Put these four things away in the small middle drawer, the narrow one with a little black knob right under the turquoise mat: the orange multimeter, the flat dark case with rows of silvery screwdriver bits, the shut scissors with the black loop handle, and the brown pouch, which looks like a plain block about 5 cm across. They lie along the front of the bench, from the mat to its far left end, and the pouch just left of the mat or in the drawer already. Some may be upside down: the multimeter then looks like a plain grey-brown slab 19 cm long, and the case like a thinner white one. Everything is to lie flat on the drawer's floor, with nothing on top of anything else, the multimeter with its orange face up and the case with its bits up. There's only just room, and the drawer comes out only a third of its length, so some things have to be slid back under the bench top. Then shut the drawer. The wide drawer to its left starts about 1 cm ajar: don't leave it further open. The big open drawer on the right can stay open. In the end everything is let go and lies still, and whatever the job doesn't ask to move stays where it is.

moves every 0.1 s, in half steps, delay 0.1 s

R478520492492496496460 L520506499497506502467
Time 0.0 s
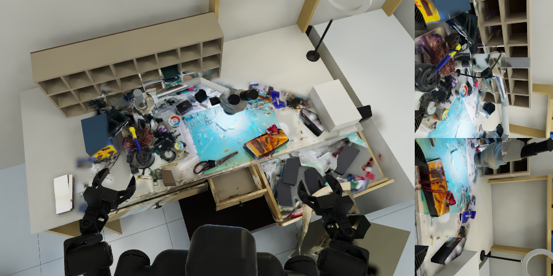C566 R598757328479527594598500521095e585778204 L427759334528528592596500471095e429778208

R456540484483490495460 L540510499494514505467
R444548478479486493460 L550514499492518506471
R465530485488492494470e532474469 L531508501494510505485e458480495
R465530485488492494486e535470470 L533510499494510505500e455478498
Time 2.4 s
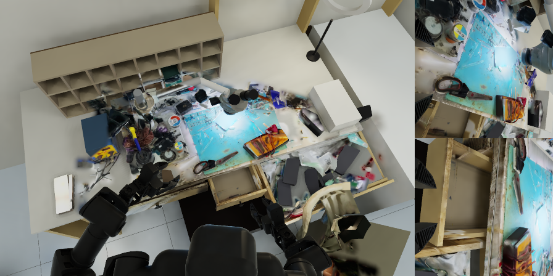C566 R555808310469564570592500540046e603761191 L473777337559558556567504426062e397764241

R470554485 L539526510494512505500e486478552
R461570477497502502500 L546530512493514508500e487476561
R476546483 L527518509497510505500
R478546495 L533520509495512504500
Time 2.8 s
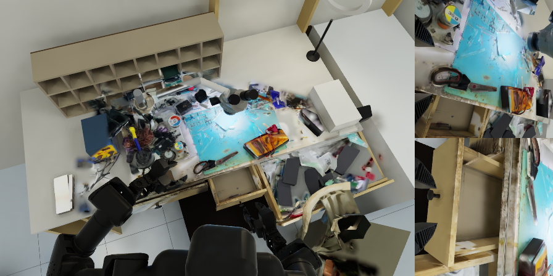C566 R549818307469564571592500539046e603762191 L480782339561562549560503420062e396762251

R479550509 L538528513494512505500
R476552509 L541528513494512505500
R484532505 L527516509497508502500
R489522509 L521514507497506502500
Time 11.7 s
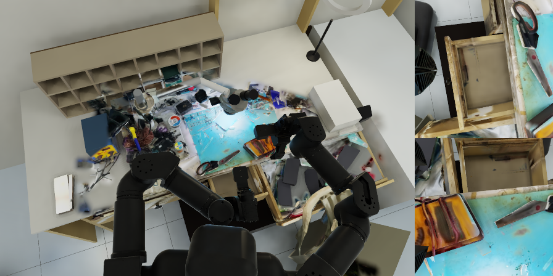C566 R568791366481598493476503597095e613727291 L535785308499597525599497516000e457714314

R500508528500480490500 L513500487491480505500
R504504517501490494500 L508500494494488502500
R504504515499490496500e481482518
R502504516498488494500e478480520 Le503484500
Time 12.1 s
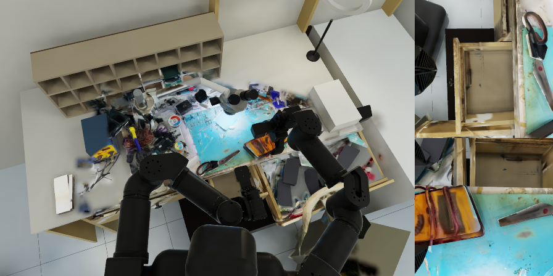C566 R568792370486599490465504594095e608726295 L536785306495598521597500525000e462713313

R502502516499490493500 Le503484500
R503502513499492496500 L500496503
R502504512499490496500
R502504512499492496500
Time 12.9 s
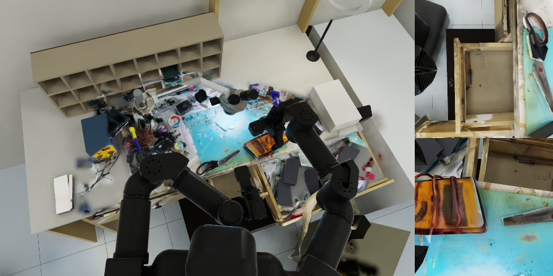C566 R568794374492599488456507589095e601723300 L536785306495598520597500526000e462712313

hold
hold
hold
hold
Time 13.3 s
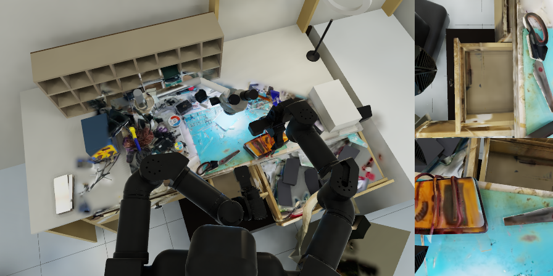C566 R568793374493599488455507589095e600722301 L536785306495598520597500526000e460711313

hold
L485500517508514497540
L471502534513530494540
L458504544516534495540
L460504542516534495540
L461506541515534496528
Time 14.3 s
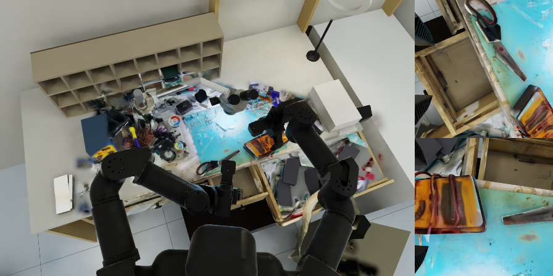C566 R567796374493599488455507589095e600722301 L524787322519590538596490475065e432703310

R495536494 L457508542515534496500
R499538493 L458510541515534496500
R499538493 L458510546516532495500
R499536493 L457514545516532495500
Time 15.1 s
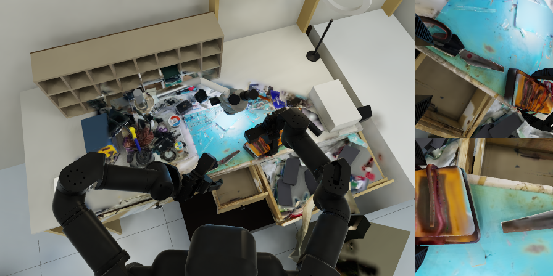C566 R566807372493599487455508589095e598726301 L510790338549578540570493428065e408700299

L463516534510522497500
L473514527509520498500
L479510519504508499500
L484506515504506499500
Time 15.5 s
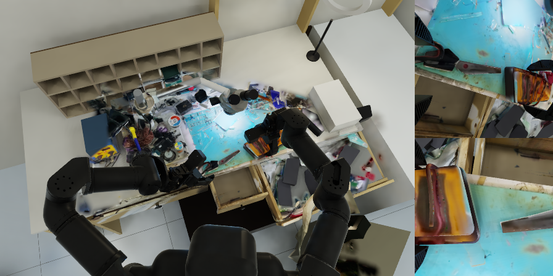C566 R566807372493599487455508589095e598726301 L505793343556574538559496420065e402702294

L486506514506510498500
L482508517504508499500
L484508512503506500500
L489506512504506499500
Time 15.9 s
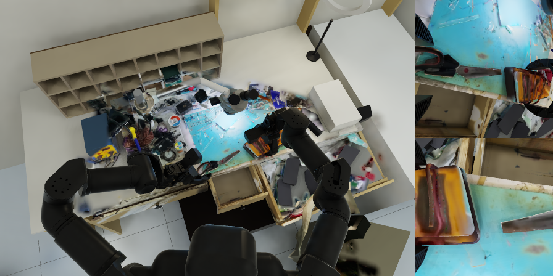C566 R566807372493599487455508589095e598726301 L503793345559572536553498415065e401703293

L489504512503506498500
L489506512502506499500
L487506513503506500500
L491504507
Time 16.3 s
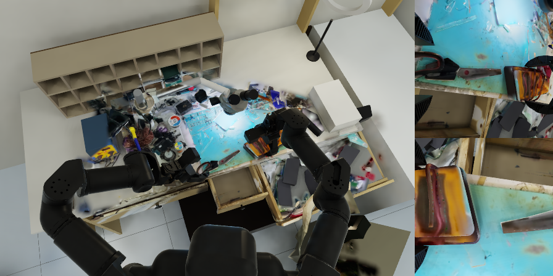C566 R566807372493599487455508589095e598726301 L501794347562571534548500412065e400704292

L494502505
L497502502
L497502502
L497502502
L497502502
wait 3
R500500500500500500460
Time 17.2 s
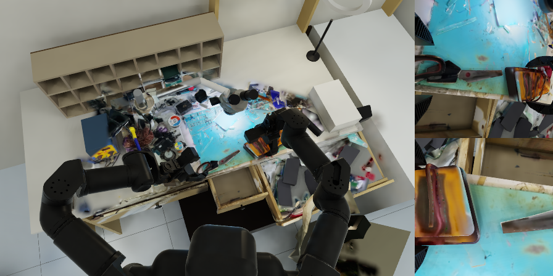C566 R566807372493599487455508589095e598726301 L501794347562571534548500412065e400704292

R500500500500500500460
R500500500500500500460
R502500499500500500460
R502500499500500500460
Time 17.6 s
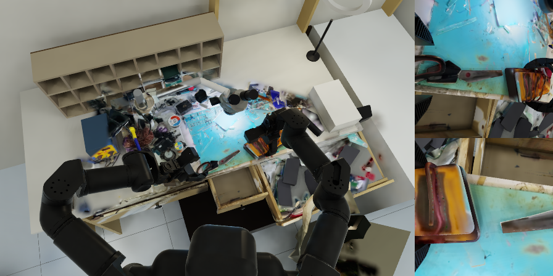C566 R566807372493599487455508589087e598726301 L501794347562571534548500412065e400704292

R500500500500500500460
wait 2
R501488502500510500490 L507512505
R501476504500518500490 L516524510
R498478507501528502490 L522532511
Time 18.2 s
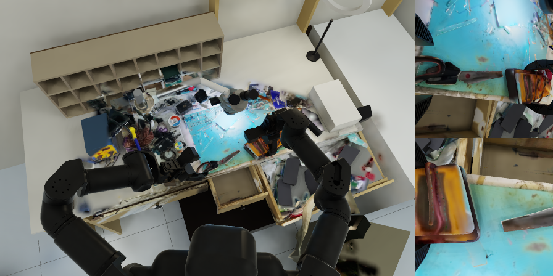C566 R567806372493599487462509592087e599726301 L502797348562571534549500413065e401705294

R492484512503534500490 L524532511
R493494511503534500490 L526532513500498500500
R492494509501530502490 L526530513
R497496505500520503490 L518520506
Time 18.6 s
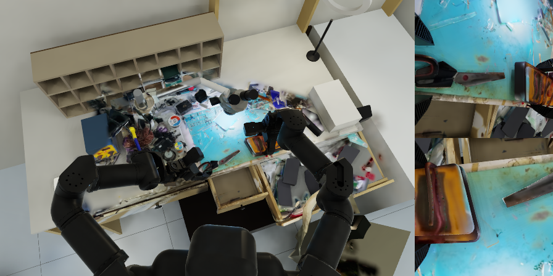C566 R566805374490599490485508599087e600725300 L506803351562571535549500413065e406708298

R495496507501524502490 L510508503
R493496508500532500490 L506500501
R491496507500534500490 Le496508498
R492496509501536502490 Le496508498
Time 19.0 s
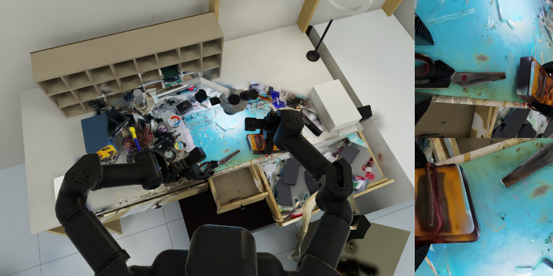C566 R566805375489599492507508599087e599726300 L508804351562571535549500413065e407710299

R492496509501536502490
R492496509501534502490
R491496507501534502490
R493496508501536502490
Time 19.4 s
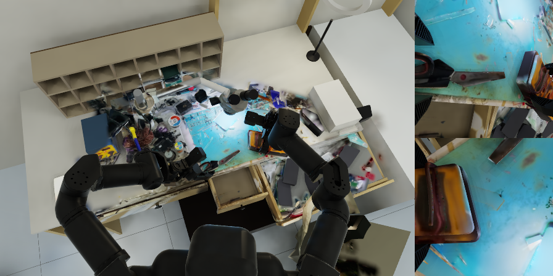C566 R566805376487599496533508594087e597727301 L508804351562571535549500413065e407710299

R492496509501536502490
R493496511501536502490
R496502508500522503490
R497506505500508503490
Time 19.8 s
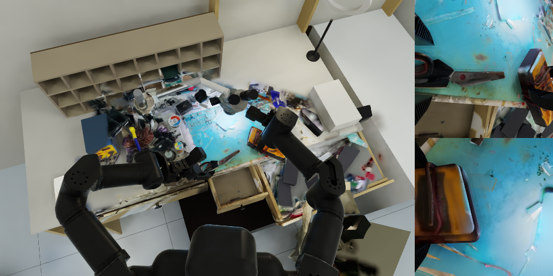C566 R565805378486599500553508584087e594728302 L508804351562571535549500413065e407710299

R500510503
R497508502500504500490
R497508502
R497504502e496512498
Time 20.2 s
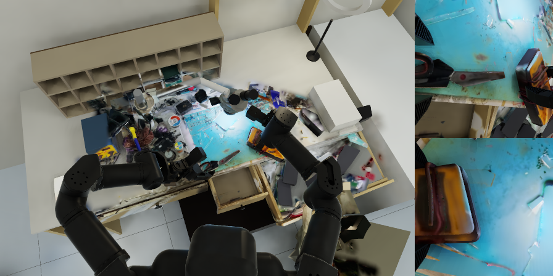C566 R565807378486599500555508583087e592729303 L508804351562571535549500413065e407711299

Re499510498
hold
hold
hold
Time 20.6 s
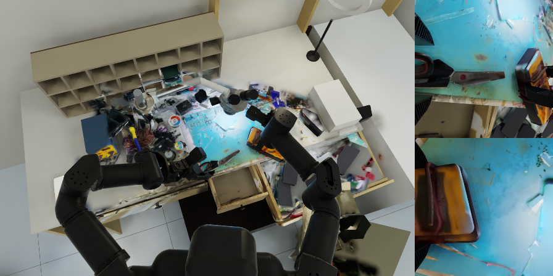C566 R565807378486599500555508583087e592731302 L508804351562571535549500413065e407711299

R497500500500502500514 L500500500500500500460
R497500500500502500508 L500500500500500500460
R500500500500500500507 L500500500500500500460
L500500500500500500460
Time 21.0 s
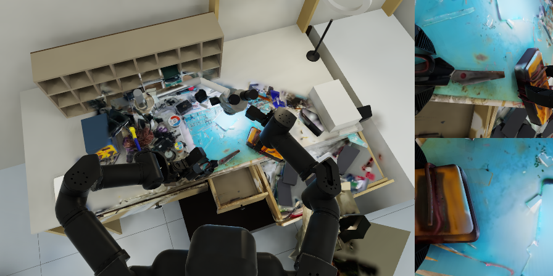C566 R564807378486599500556508583093e592731303 L508804351562571535549500413042e407711299

L500500500500500500460
L500500500500500500460
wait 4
R503482500
R506464501
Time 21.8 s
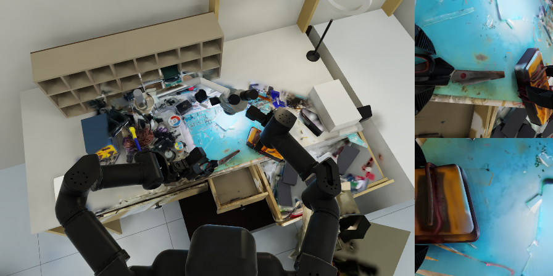C566 R565807378486599499556509582094e592730302 L508804351562571535549500413042e407710299

R508448504 L499486498
R508444501 L500470497
R512442498 L504458499
R513440497 L506456501
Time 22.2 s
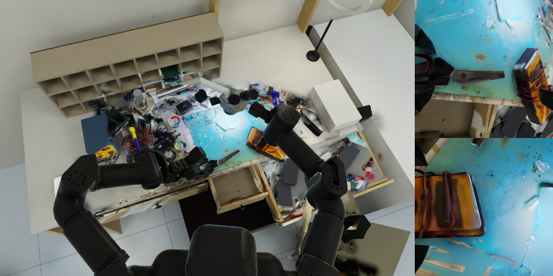C566 R567797377486599499556509582094e595726302 L507800351561571535549500413042e406709298

R507462499 L503472500
R501486502 L501486502
hold
hold
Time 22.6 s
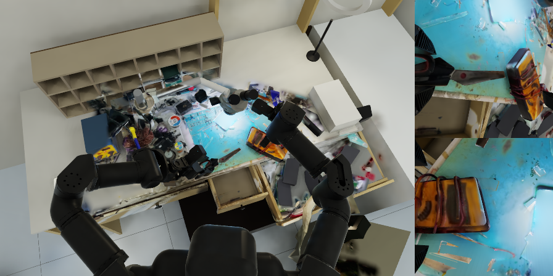C566 R568792377486599500556508583094e597723302 L508797351561571535549500413042e406706298

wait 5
L514490476495488504490
L527480450489476506490
L533478451491486505490
L529480454491484505490
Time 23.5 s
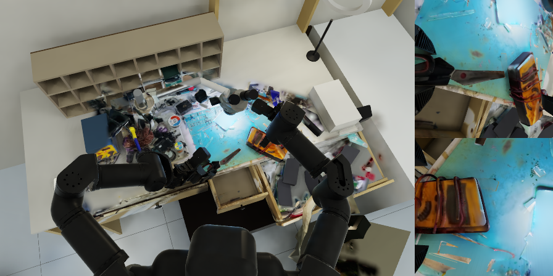C566 R568792377486599500556508583094e598723302 L511794344555575538559497419042e407705299

L529478449489474506490e520504515
L531480452492484503490e518508513
L534480453491484505490
L532478447488476507490
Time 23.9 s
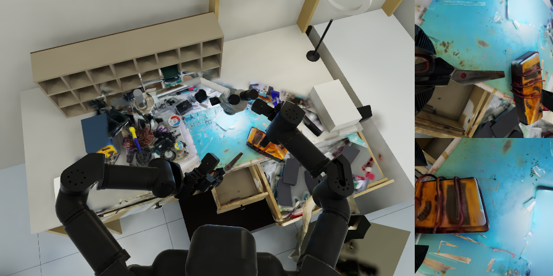C566 R568792377486599500556508583094e598723302 L515791336544580541573495432042e412705302

L534480453491484502490
L529484454491482505490e531516519
L530482445488474507490
L534482450491484502490
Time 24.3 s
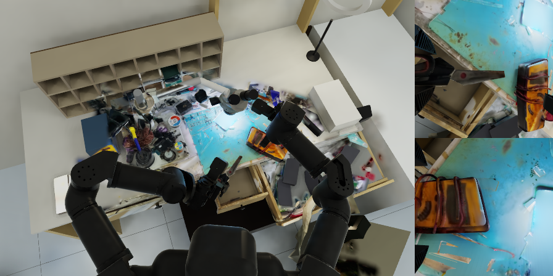C566 R568792377486599500556508583094e598723302 L520786326533585541584494446042e419706306

L526488456490482503490
L527492450486472508490
L535498444483470508490
L533506448485470507490
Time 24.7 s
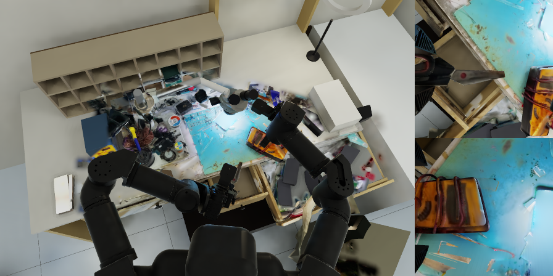C566 R568792377486599500556508583094e598723302 L525784317521590539593495463042e431709311

L526514456485468507490
L523518458483468508490e580502513
L521520463483468508490e580492508
L522518470487468510490
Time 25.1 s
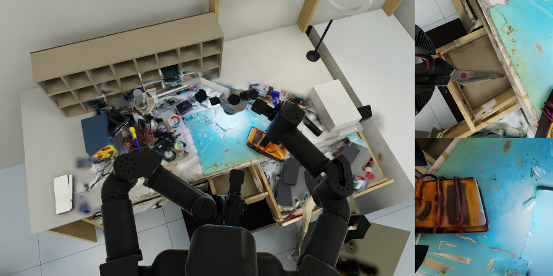C566 R568792377486599500556508583094e598723302 L530787308507595531599497486042e446713313

L517542486492474506490
L516564498496482501490
L504550502498490501490e524506498
L502548512498490501490e520504499
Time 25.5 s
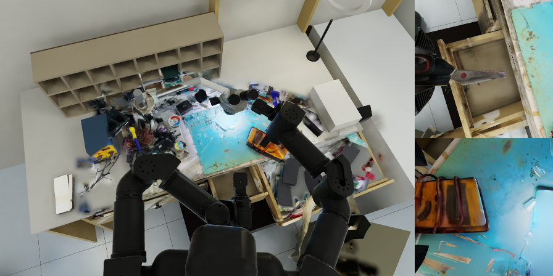C566 R568792377486599500556508583094e598723302 L532797306500596527600500501042e455716314

L502554529501488502490
L499546521500490500490
L498540527502492499490
L498546542503488500490
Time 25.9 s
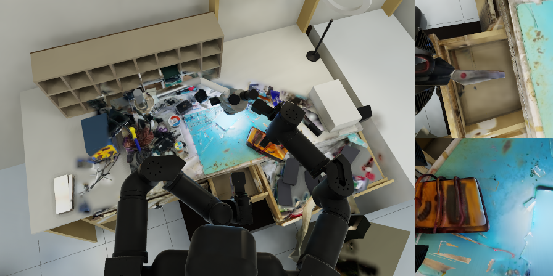C566 R568792377486599500556508583094e598723302 L533805311499596528600499508042e458719313

L493538533501490502490
L493532536504492502490
L490536552508492501490
L490528539506492501490
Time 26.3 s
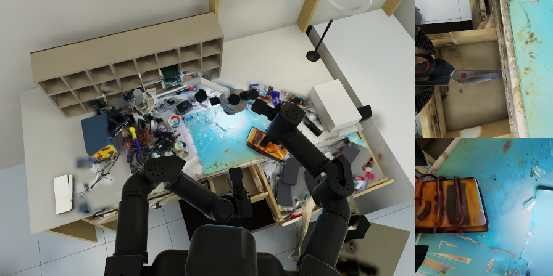C566 R568792377486599500556508583094e598723302 L531812321495595531599500515042e458722313

L487528536507494502490
L486532552511492501490
L487526541510492503490e496526495
L489526534511494504490e503530495
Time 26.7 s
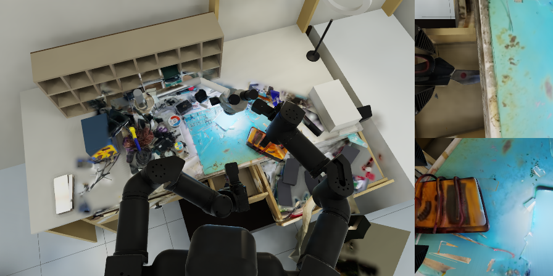C566 R568792377486599500556508583094e598723302 L528817329492593537598500520042e459725313

L487534538512494506490
L481538546517494509490
L482536545519494511490
L481540543520496515490
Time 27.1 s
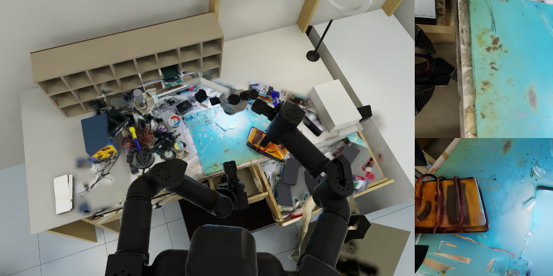C566 R568792377486599500556508583094e598723302 L525823338486587547597503524042e461732311

L481540543520498515490
L483542534516498513490
L487534528514498512490
L489528522510498510490
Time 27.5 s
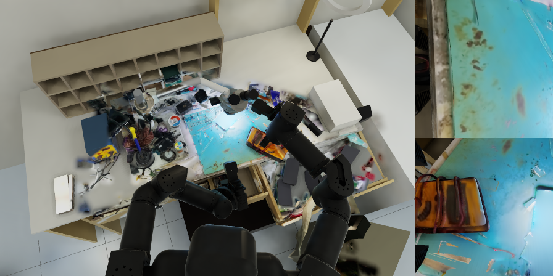C566 R568792377486599500556508583094e598723302 L521830347477578559596509526042e462742307

L495518509505498506490
L495514509505498503490
L496512511505498503490
L496514511504498505490
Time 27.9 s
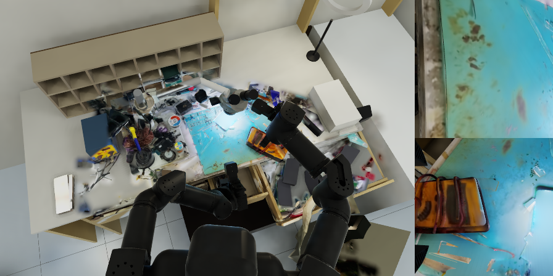C566 R568792377486599500556508583094e598723302 L520832350473574562595512527042e463749304

L497512510505500503490
L496510508
L497508505502500503490
L499508508504500505490
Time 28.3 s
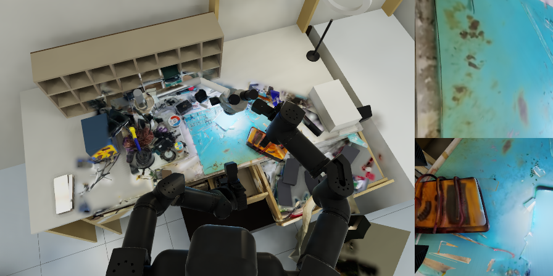C566 R568792377486599500556508583094e598723302 L519834352472572564595513528042e463753301

L498510507504498505490
L498508501
L499504498
hold
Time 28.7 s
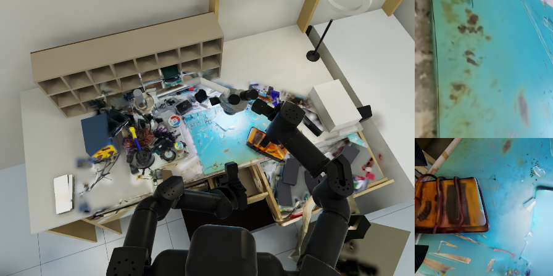C566 R568792377486599500556508583094e598723302 L519835353470570565595514529042e463756299

hold
hold
L502502499500500500514
L502502499500500500506
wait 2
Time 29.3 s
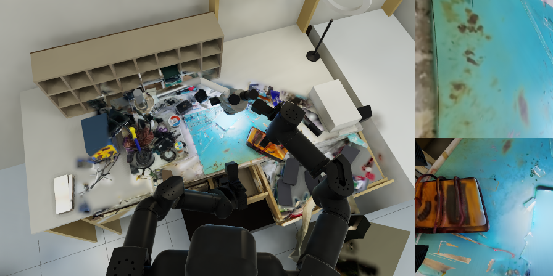C566 R568792377486599500556508583094e598723302 L519835354470570565595514529048e463756299

hold
hold
L510480477499506493500
L521458455497510487500
L526444446495512484500
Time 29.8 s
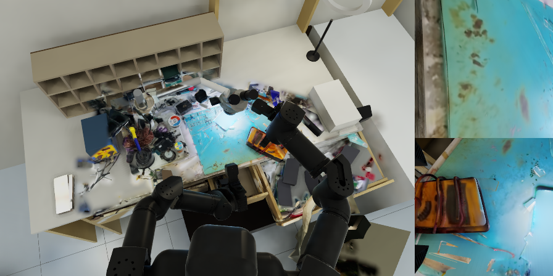C566 R568792377486599500556508583094e598723302 L521831349475572565596510526047e460753301

L526440446493514485500
L522432444486518486500
L518426442477520487500
L500414446477520490500
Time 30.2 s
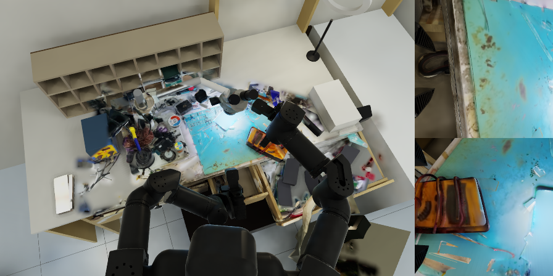C566 R568792377486599500556508583094e598723302 L525819336489581558599503514047e453742307

L486408450483522491500
L453412463496518495500
L430418474506516498500e421416510
L414428479507512499500
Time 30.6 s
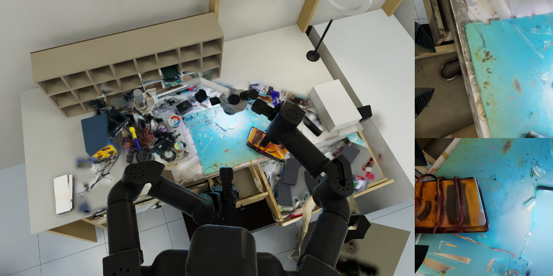C566 R568792377486599500556508583094e598723302 L517802328500584554600500501047e437730310

L410434480509510498500
L419452482507508499500
L427470482e435444480
L433474487503502500500e443442476
